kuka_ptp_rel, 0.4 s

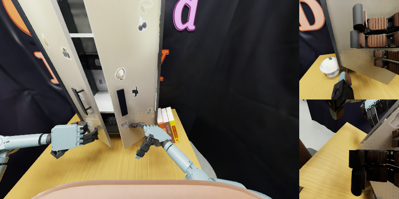R joints 121 -92 10 95 -47 -50 -74, 328 55 298, -33 56 -76, -94 -25 23, 142, tips -80 -43 124, -124 -201 94, -98 -213 90, -14 -82 62, 5 -92 52. L joints -84 -46 -122 108 -117 -88 -55, 400 382 280, 77 39 -50, 48 -88 6, 85, tips -76 65 114, -93 163 114, -68 172 112, -12 83 61, 8 91 52. Torso joints 190. Base. Camera 53 -1 755, 83 0 -56, 0 -100 0

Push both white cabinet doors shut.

R: PTP_REL {A1 8.45, A2 -1.33, A3 2.84, A4 -8.02, A5 7.27, A6 8.08, A7 1.75}
R: GRIP(144.7)
R: SET_thumb({thumb_x -0.9, thumb_y 0.0, thumb_z 0.1})
R: SET_middle({middle_x 3.1, middle_y 4.9, middle_z 4.7})
L: PTP_REL {A1 -10.26, A2 -2.71, A3 11.15, A4 -4.07, A5 7.41, A6 3.67, A7 -0.55}
L: GRIP(87.5)
L: SET_index({index_x -0.4, index_y 0.9, index_z -0.2})
